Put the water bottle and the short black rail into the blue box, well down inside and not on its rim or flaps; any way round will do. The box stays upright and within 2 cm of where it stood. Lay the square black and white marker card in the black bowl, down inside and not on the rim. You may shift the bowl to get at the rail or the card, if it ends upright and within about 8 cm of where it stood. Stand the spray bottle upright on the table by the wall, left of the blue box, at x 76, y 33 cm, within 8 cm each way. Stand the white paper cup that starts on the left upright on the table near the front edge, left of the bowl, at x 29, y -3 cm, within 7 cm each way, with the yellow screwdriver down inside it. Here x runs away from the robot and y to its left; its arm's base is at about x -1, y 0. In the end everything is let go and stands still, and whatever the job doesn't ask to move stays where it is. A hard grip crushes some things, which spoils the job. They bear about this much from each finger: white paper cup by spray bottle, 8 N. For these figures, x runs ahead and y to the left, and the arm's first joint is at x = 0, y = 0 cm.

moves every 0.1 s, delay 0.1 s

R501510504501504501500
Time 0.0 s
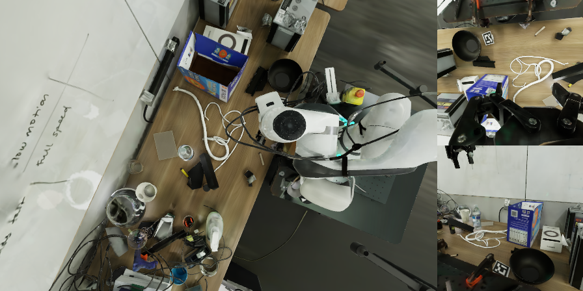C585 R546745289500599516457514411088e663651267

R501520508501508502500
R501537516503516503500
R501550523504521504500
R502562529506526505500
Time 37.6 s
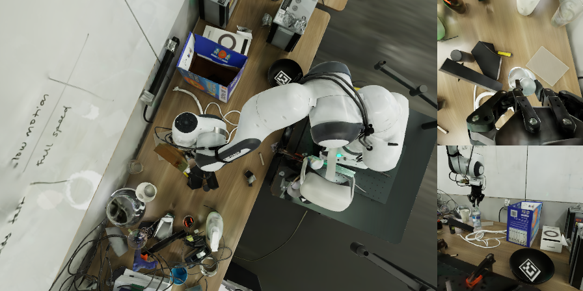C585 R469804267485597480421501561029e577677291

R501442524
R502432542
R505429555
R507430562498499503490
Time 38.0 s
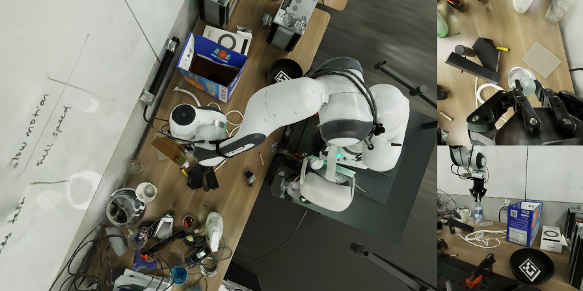C585 R469791275486597482422501562029e582672292

R508432564497498503490
R508433562497498503490
R506433560497498503490
R504433559497497503490
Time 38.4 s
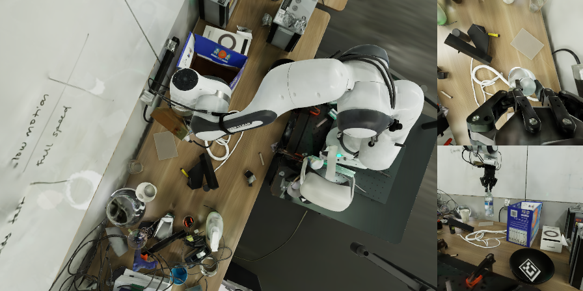C585 R472773297486597482422501563029e591665296

R503434559497497503490
R502434560497497503490
R501435561497497504490
R500437563497497504490
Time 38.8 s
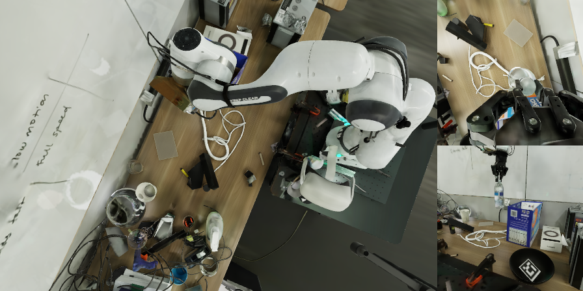C585 R476756317487598482422501563029e597662300

R500439564497497504490
R503450569497497504490
R505462574497497504490
R506481573496497504490
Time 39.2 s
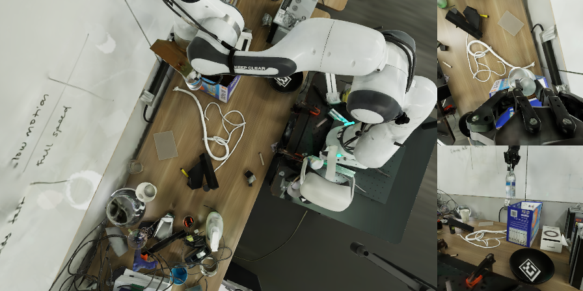C585 R480740338487598483422501563029e599662304

R505496571496497504490
R500514557496497505490
R496526544497497505490
R491537524497497505490
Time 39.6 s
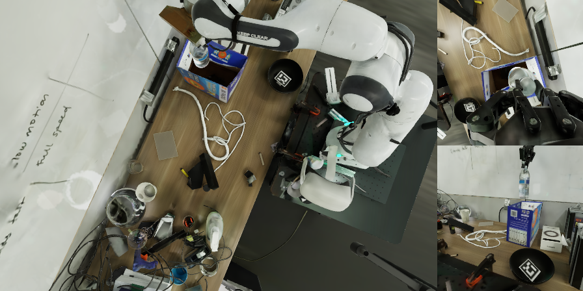C585 R486739359488598482423502563029e598665311

R486542512498497505490
R483546505499497506490
R485549502499497506490
R487550501499498507490
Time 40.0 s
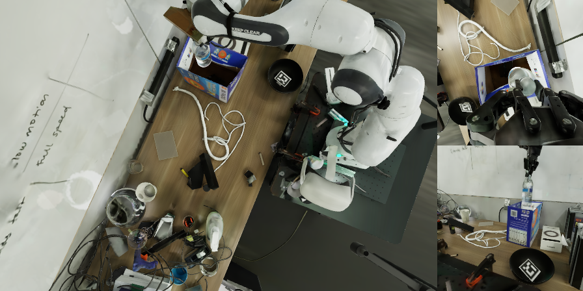C585 R487753364489597480422504563029e595669315

R488550500500498507490
R489549500500498507490
R490549500500498506490
R490549500500499506490
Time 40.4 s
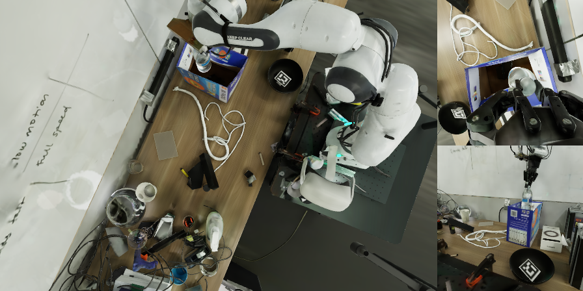C585 R486769364489597480422504562029e593672317

R489549501500499506490
R489549501500499506490
R488550501500499506490e486517505
R488544502500499506490e487517504
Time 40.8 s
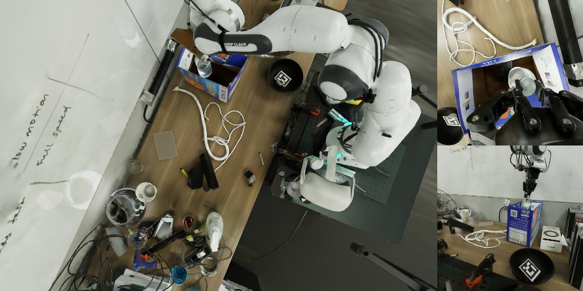C585 R487785363489597479422504562029e590677320

R489539501500499506490
R489530501501499506490
R490524502501499506490
R490519502501499506490
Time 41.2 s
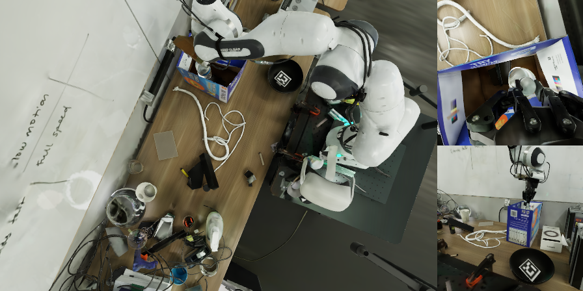C585 R486797363489597479422504562029e586681321

R490517503501499506490
R490511503501499506490
R490506503501499505490
R490501503500499505490
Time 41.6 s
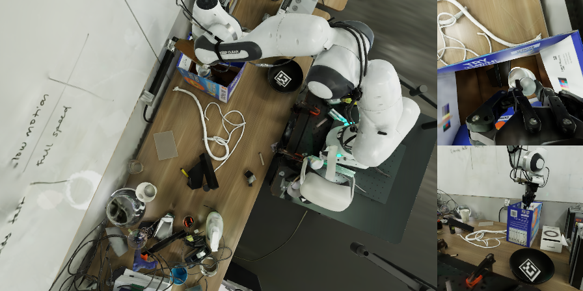C585 R486802363488597479421504562029e585684322

R491501503500499505490
R491501503500499505490
R491501503500499505490
R491501503501499505490
R493501502501500504490
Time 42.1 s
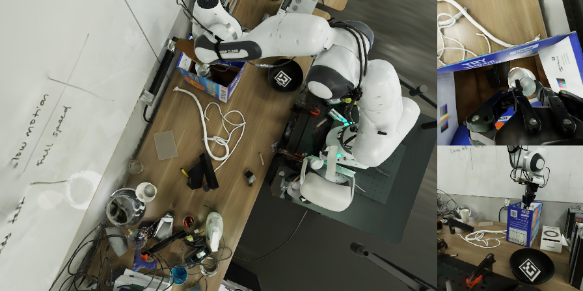C585 R485802363486597479421502561029e585684322

R496501501
hold
hold
hold
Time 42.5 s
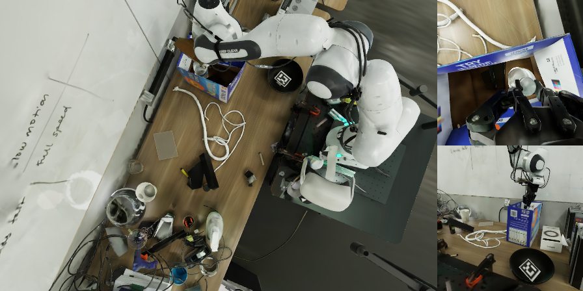C585 R484802364484597479421500561029e585684322

R501501499500500500523
R501501499500500500523
R501501499500500500523
R501500499500500499516
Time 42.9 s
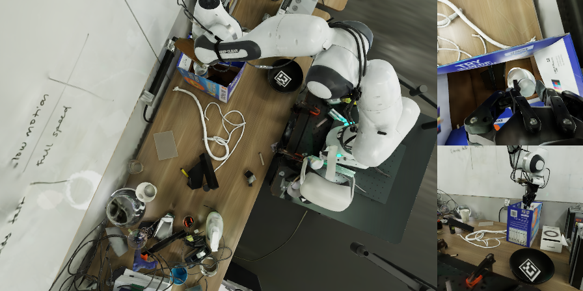C585 R483803364484597480421499561041e585684322

R501498499500500499506
R500496500
R501496500
R501496501
R501496501
R501496501
R501496501
R501497501
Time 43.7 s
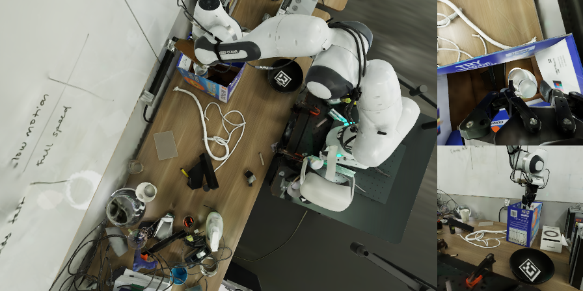C585 R483803363484597480421499561052e585684322

R501486500
R501475499
R501458497
R501446495500500498500
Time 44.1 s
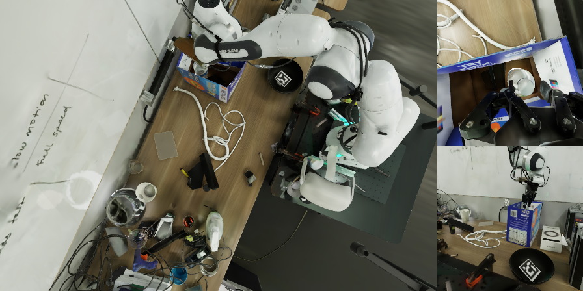C585 R483799364483597480421499561052e586682321

R497446483504498496536
R493452472507496493536
R486470452508495493533
R480485437508494493524
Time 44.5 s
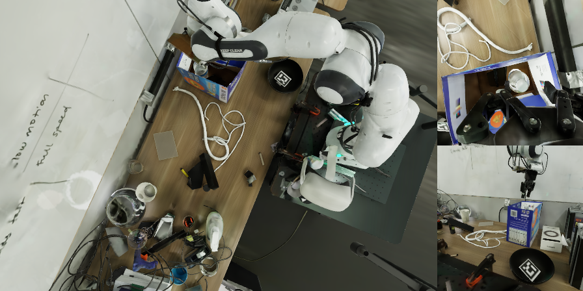C585 R481783359486598483419499559068e588676316

R477506429502496498515
R479521426496499501506
R480531428491501505500
R477536428488502509500
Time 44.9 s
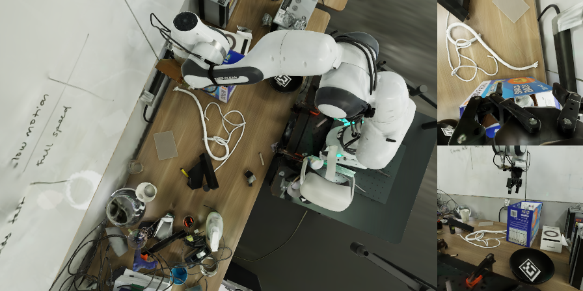C585 R473782337490598484416501555088e585674308

R474538427487503511500
R472538425486503511500
R471538423486503511500
R470537423486502511500
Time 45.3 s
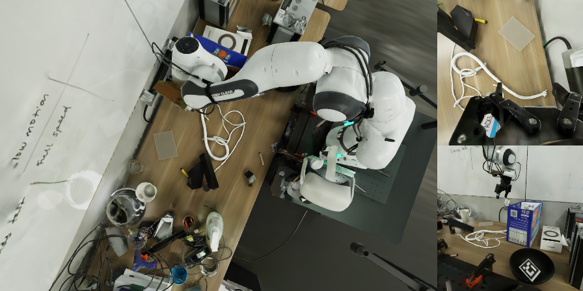C585 R467791314482594472418501557088e582677307

R469537424487503512500
R468537425487504512500
R467537425487505512500
R467537426488506511500
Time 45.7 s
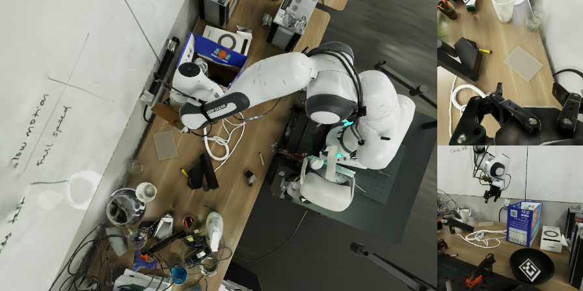C585 R459800290472587460419501559088e577683306

R466537426488507511500e473543495
R463537427488508511500
R460537427489510512500
R457537429489511512500
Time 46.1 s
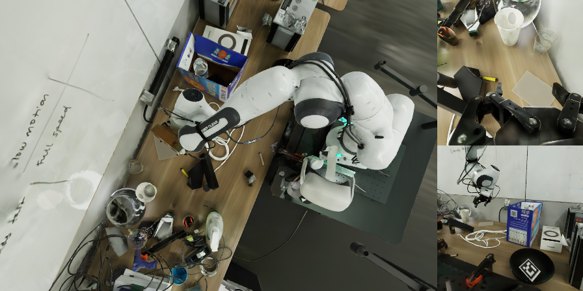C585 R452810267463580452422501563088e570693303

R457538432490512512500
R457538435490512511500
R459535445491512510500
R461531454492512509500
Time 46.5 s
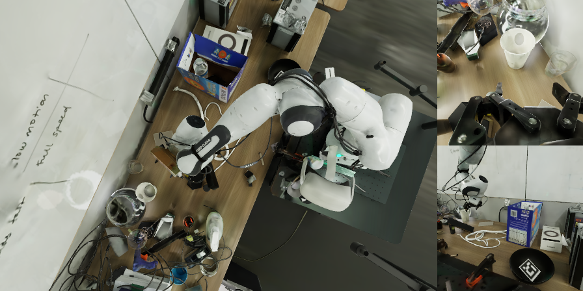C585 R444820244453572449427501569088e563708298

R465525466493511508500
R469521474494511508500
R473516483496509507500
R477514488496509506500
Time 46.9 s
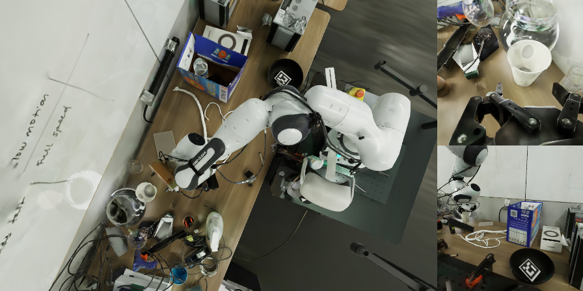C585 R438827230445566448432501573088e559722292

R481510496498507504500
R485506502498506503500
R488503506499505503500
R490502507500505503500
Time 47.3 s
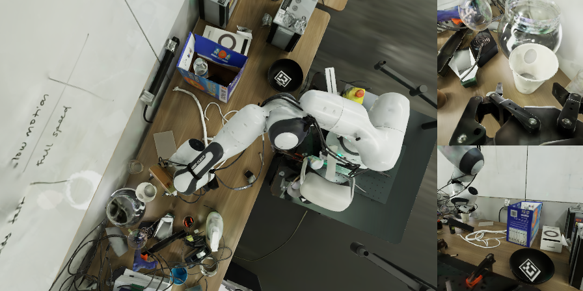C585 R435829226442563448434501575088e559729289

R492501507500504502500
R493502506500504502500
R495503505500503501500
R497502503
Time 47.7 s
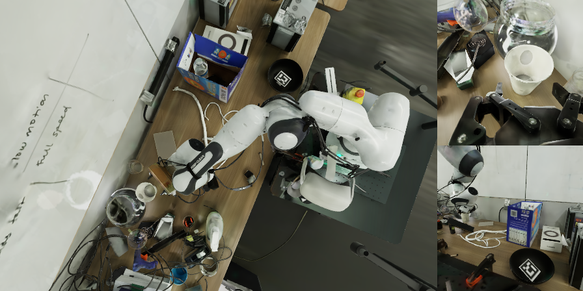C585 R433829227440562450436500577088e559730289

R498502501
R499500500
hold
R500498499
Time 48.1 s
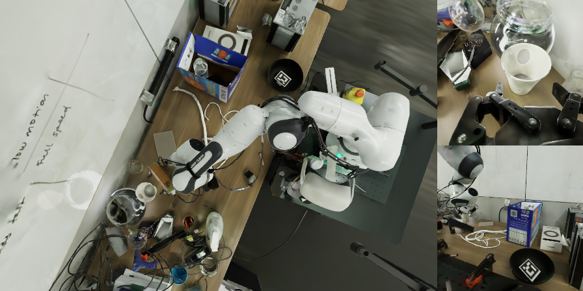C585 R433830228439562450437500578088e559731288

R501499499
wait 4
R500508500
R499516499
R498526498
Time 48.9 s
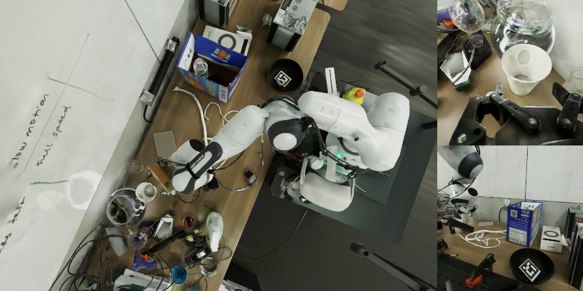C585 R433830228439562450437500578088e559732288

R496533497
R495535497
R493534497
R493524498
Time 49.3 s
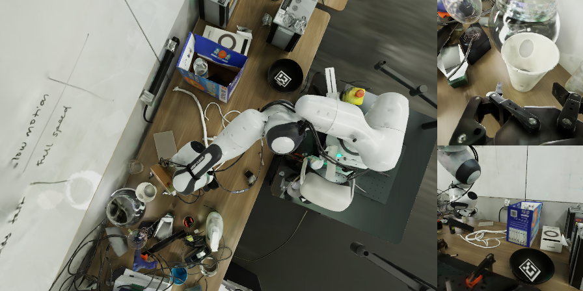C585 R433838227439563451438500578088e559737285

R493515499
R494507499
R495503499
R497502499499497501500
